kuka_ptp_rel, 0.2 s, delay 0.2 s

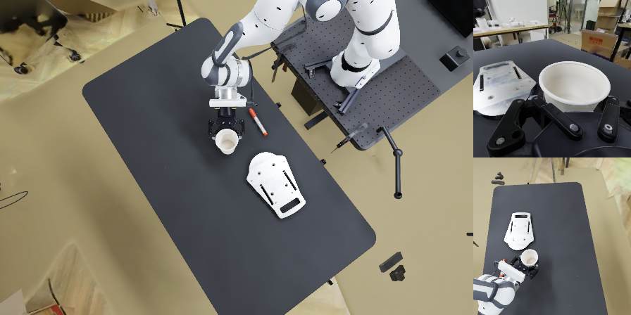R joints -34 40 15 -115 88 119 28, 637 -6 102, 52 80 -30, 83 -55 -1, 81. Camera 802 303 1284, -14 -20 -97, -82 57 0

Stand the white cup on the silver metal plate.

PTP_REL {A1 2.57, A2 -0.96, A3 1.80, A4 -2.52, A5 1.95, A6 0.99, A7 -2.13}
GRIP(81.2)
